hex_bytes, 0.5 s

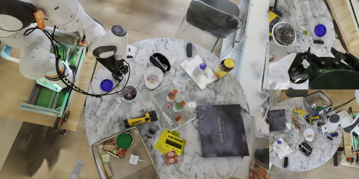R -106 1031 433, -11 99 -13, -74 0 67, 87. Camera 1166, 0 96 29, 100 0 0

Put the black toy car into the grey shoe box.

7ED81A975800800800011
